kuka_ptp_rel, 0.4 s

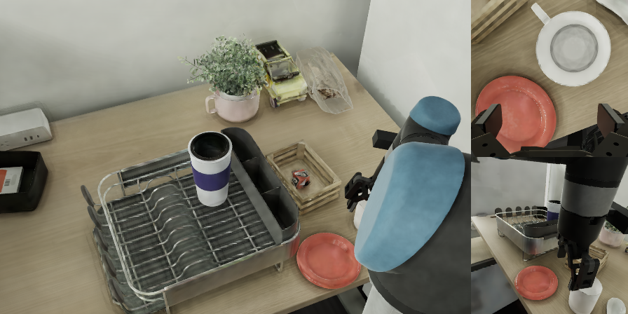R joints -224 -86 127 -131 -80 -14, 431 -166 117, 13 12 -98, -48 -86 -17, 85. Camera -48 353 972, 63 -28 -73, -40 -92 0

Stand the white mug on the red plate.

PTP_REL {A1 -0.04, A2 -0.01, A3 0.06, A4 -0.05, A5 0.00, A6 -0.04}
GRIP(84.6)
